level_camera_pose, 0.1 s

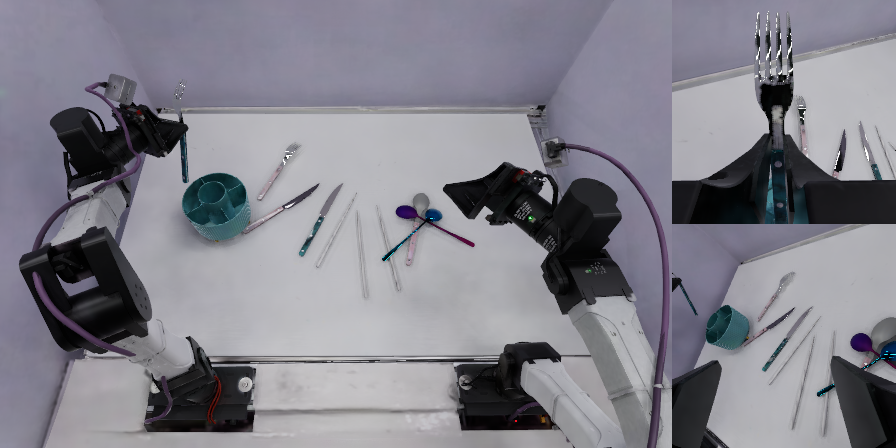R 232 569 397, -53 16 83, 73 60 34, 90. L -319 596 571, 51 11 85, 85 -24 -47, 12. Camera 857, 0 87 50, 100 0 0
R558642349447516583573560534090 L420649393551511585585476453012

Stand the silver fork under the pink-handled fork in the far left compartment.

L420661391551512585585475453000
